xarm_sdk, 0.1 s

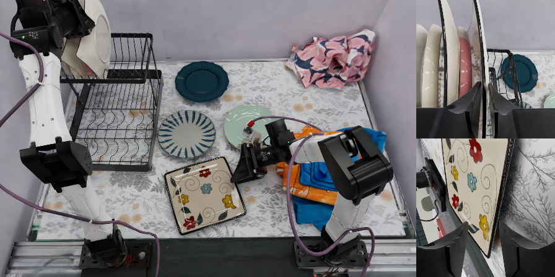R 225 -48 43, -5 85 -52, 26 -49 -83, 39. L 519 349 406, 92 -17 -35, -10 -97 22, 9. Camera -185 18 964, 52 2 -86, 0 -100 -2
right.set_servo_cartesian([225.1, -48.4, 43.2, -121.9, -11.1, 10.5])
right.set_gripper_position(359)
left.set_servo_cartesian([518.9, 348.5, 406.2, 147.9, -65.4, 24.0])
left.set_gripper_position(81)

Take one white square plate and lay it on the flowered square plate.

right.set_servo_cartesian([210.9, -78.4, 36.0, -126.8, -6.7, 11.3])
right.set_gripper_position(363)
left.set_servo_cartesian([503.3, 340.6, 463.3, 140.9, -72.3, 30.9])
left.set_gripper_position(0)
